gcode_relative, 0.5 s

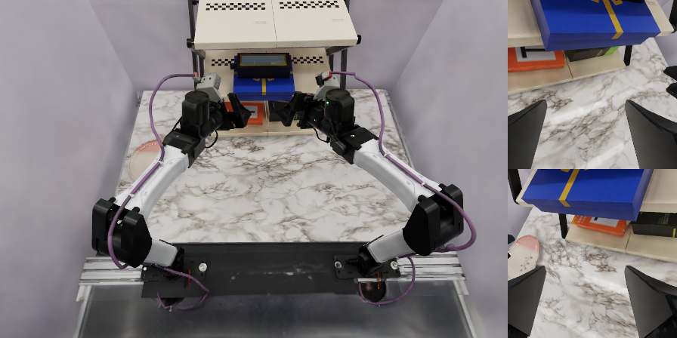R 407 -67 277, 82 50 -26, 37 -83 -42, 83. L 405 103 277, 84 -47 -28, -33 -84 43, 83. Camera -179 54 929, 51 -1 -86, -1 -100 0

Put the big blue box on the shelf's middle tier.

T1 G91 G1 X-1.1 Y1.0 Z-0.2 A-0.2 B0.0 C-0.1 S83.4
T2 G91 G1 X-0.6 Y-2.1 Z1.5 A0.0 B-0.5 C-0.3 S83.2
